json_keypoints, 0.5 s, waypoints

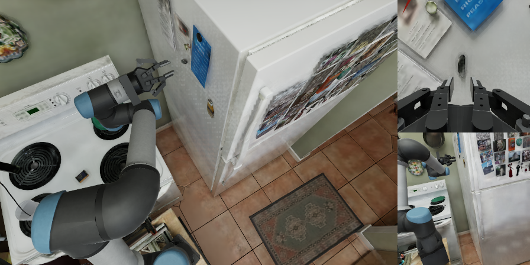R 444 422 485, 96 -29 0, -19 -63 -76, 26. Camera 152 13 1058, 30 28 -91, 67 -74 0
{"arm": {"points": [329.3, 457.1, 485.5, 448.5, 436.8, 503.0, 439.7, 407.8, 467.9]}}

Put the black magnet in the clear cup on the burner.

{"arm": {"points": [376.1, 444.9, 483.5, 495.4, 425.0, 501.5, 486.7, 395.7, 466.6]}}
